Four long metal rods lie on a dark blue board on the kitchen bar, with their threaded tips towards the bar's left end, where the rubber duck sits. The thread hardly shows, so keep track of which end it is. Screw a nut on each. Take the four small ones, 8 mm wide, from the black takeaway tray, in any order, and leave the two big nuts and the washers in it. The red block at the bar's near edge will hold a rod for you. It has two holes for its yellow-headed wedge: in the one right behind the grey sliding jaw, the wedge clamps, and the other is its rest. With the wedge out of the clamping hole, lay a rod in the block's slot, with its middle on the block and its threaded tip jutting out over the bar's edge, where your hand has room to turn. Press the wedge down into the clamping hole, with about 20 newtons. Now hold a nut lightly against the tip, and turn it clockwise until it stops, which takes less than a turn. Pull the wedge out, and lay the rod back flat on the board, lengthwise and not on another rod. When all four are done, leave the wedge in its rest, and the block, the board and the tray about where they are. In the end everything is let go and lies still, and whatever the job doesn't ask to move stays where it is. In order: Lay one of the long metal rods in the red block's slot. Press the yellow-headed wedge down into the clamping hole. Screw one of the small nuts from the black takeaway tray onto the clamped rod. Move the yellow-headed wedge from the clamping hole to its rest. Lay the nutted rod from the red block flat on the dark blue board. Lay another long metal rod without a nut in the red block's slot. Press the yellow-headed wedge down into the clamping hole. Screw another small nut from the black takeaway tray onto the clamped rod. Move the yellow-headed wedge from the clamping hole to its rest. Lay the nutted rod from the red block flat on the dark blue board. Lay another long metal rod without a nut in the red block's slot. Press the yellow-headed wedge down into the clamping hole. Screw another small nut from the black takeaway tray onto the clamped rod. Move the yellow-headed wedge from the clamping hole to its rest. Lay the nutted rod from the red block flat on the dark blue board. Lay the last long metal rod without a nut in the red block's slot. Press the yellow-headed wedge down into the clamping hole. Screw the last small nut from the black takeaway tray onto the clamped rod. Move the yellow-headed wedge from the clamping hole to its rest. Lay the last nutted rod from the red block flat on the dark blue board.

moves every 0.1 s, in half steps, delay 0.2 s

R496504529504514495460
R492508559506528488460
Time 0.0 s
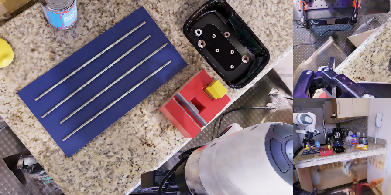C578 R539648221489596474401491509088e552552123

R486514600510546483460
R482518629512558479460
R482520649514566478460
R483522658514570478466
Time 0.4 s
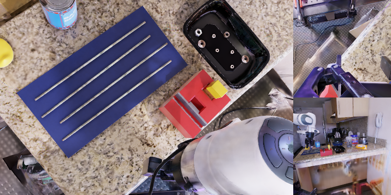C578 R538649228490597480403495523063e551552127

R486524663515572480475
R487522664516572481484
R488526662516566484493
R487530660515560487500
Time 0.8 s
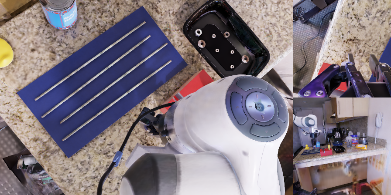C578 R534653249494599491417500555028e549551141

R488536644510542490500
R489542629505528494500
R497530590502516496500
R499516559502508496500
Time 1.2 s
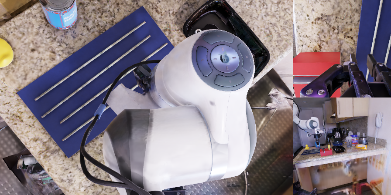C578 R532658269498600499435500576024e548553156

R504502534
R505492521
R505490514
R505490511
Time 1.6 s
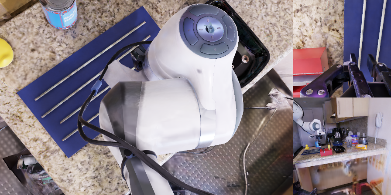C578 R531662277499600499438500578024e548556166

R505494507
R502498503
hold
hold
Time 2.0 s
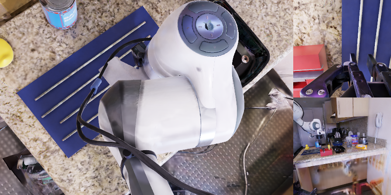C578 R531661279500600500439500579024e548556166

hold
R498524501
R499542503
R498548504
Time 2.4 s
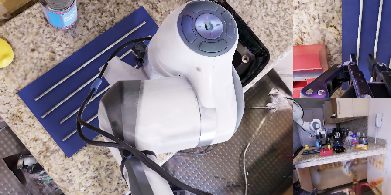C578 R531661279500600500439500579024e548556166

R498550501500502500500
R497546499
R499538498
R498532497
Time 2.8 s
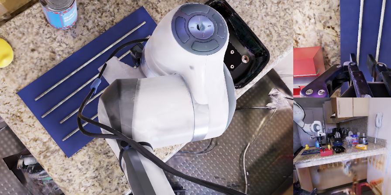C578 R531667280500600499439501579024e548557169

R499524496
R498520494
R498520494
R500518493
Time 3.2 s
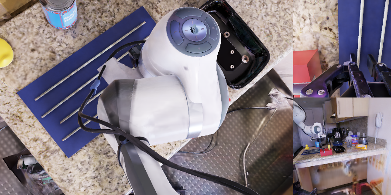C578 R531671280500600499439501580024e548558172

R500518493
R500516493
R500514493
R500510493
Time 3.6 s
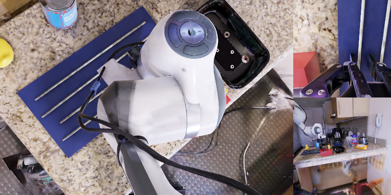C578 R531674280500600499439501580024e548559172

R500508493
R500508493
R500508493
R500508493
R500508493
R500508493
R499508491
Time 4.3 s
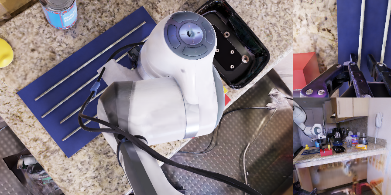C578 R531674280500600500439500580024e548559173

R499508491
R499506491
R499506491
R499506491
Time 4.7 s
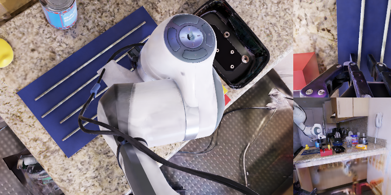C578 R531674281500600501439500580024e548559172

R499506491
R499504491
R499500491
R499500491498500501475
R499500491498500501475
R500500490498500501477
R503500491497500499487
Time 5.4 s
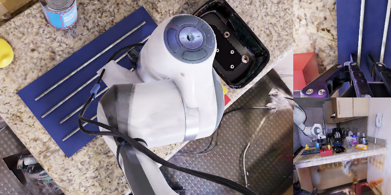C578 R531674281500600501439499580018e548559172

R505500489
R505498489
R505498489
R505498489
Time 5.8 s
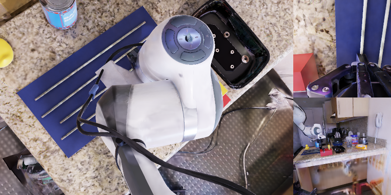C578 R530674281500600502439499579002e547559172

R505498489
R505498489
R505498489
R506498491
R504486492
R505474494
R505430497
R504386502
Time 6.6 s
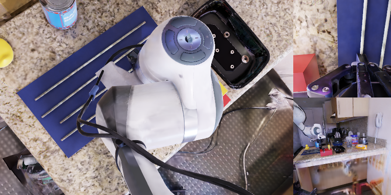C578 R530674280501600501439500579002e547558171

R505358507502486503497
R505346511504472502497
R508386509503448505497
R512430506502430506497
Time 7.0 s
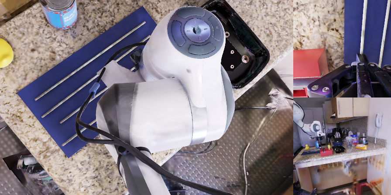C578 R532664278502600498437503578002e548557167

R515466507502420506497
R515484507500416507497
R515488504500414507497
R512486504501412509497
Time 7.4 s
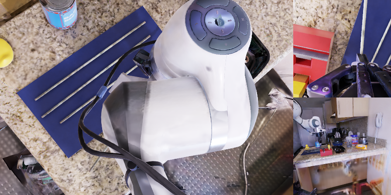C578 R534654276503600499416503554002e548555162

R511484502501412509497
R511482502504412509497
R511480502504412509497
R511478502504412509497
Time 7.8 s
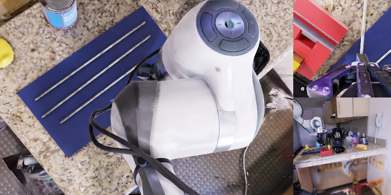C578 R538656275503600497401504513002e548555162

R512478504506412508497
R512480504506412508497
R512480504507412510497
R511480505507412510497
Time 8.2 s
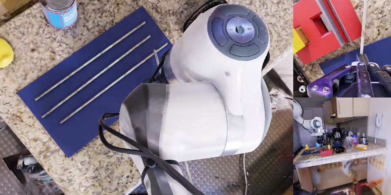C578 R541657273503600496405502470002e549554161

R505478511507438510497
R499476516508462509497
R494476519508480509497
R491476518508488509497
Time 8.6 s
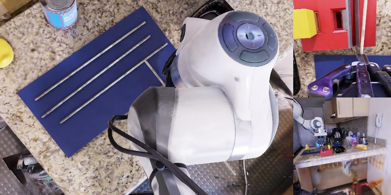C578 R544657271503600496422500437002e549554160

R491476518508492509497
R492476520508494509497
R495478518509496506497
R497484514505498504497
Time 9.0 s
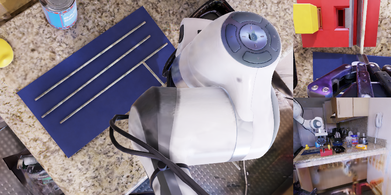C578 R543657271502600497426499433002e549554159

R498492508
R498498504
R498502504
R501502504
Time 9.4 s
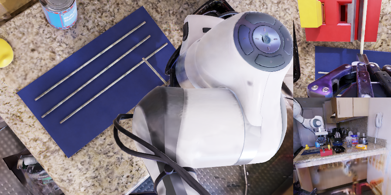C578 R543654273500600500427500432002e549554158

R501502504
R501502504
R501502504
R499502503
R499502503
R499504503
R499504503
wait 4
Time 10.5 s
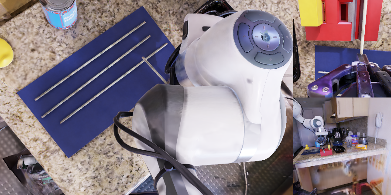C578 R543654273499600500427499432002e549554159

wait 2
R502518499e501502504
R506558501e501506519
R506576501e501508526
R507568500e502506520
R503544498
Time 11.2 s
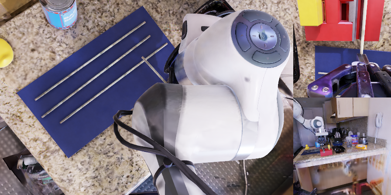C578 R543657274499600499427499432002e550554160

R501518497
R501502497
R499502496
R499502496
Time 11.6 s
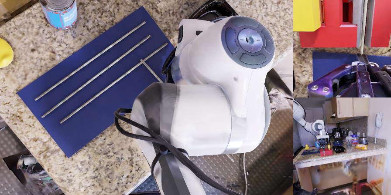C578 R544664274499600498426498432003e550555163

R501502494
R500502493
R502502492
R502502492
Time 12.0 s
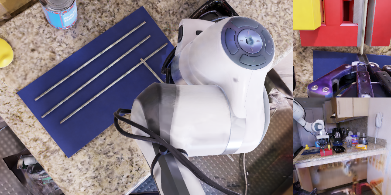C578 R544664275499600499427499432003e550555163

R502502492
R503502493
R502502496
R503502498
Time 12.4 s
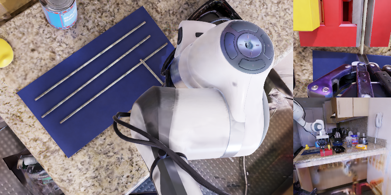C578 R543664274499600500427499432003e550555162

R503502498
R503502498
R503502498499500498522
R503502498499500498522
R503502501500500500521
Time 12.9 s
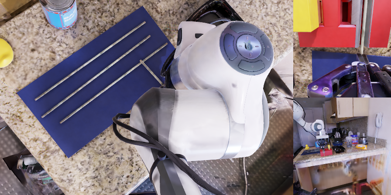C578 R543664274499600500427499432003e550555162

R501496504500500500513
R498492508
R497492509
R497492509
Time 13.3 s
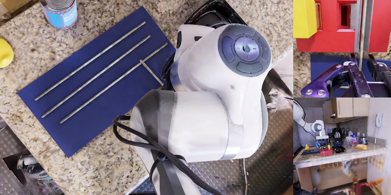C578 R544665273500600499427499432025e550555162

R498492508
R497496507
R498498504
hold
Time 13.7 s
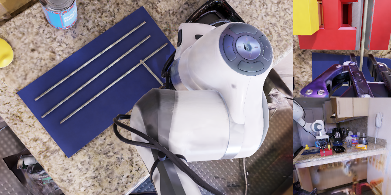C578 R544664274500600500427500432025e550555162

hold
R499468498
R499434498
R504394499
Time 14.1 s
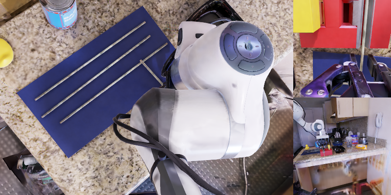C578 R544664274500600500427500432025e550555162

R511364495
R545382491500500500523
R577410488501500502523
R607454486500500500521
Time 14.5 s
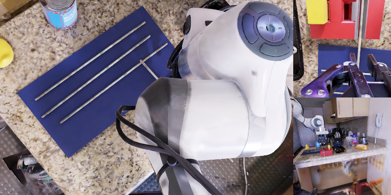C578 R544650275500600499427500431026e550554159

R620484487498500501512
R609504488
R594512488
R558526492
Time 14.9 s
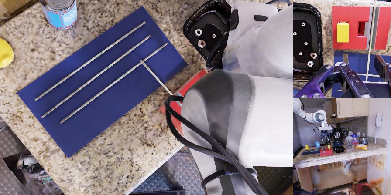C578 R559641274500600500427501432048e551553155

R531540496
R510552498
R503558501
R503560501
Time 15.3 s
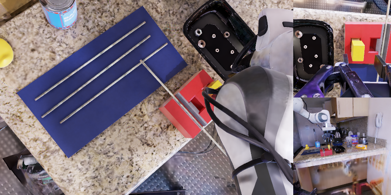C578 R569643272500600499427499432048e553553156

R501560502
R501544502
R501528502
R501514502
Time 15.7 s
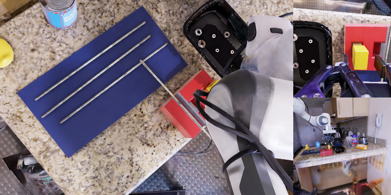C578 R569651272500600498427499432048e553554158

R501508502
R501506502
R502504499
hold
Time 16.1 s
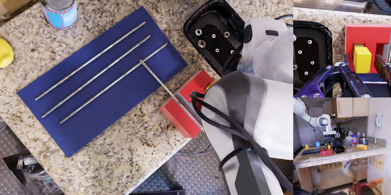C578 R569653273500600499427499431048e553554159

hold
hold
hold
hold
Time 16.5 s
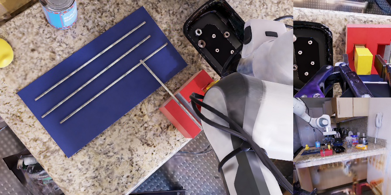C578 R570654273500600499427500431048e553554159

R496498498
R496498498
R496498498
R496498498
R496500498
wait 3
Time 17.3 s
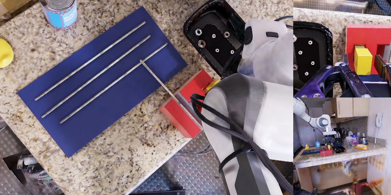C578 R570653272500600499427500431048e553554158

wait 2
R499500503500500500460
R499500503500500500460
R499500503500500500460
R501500502500500500463
R501500502500502500472
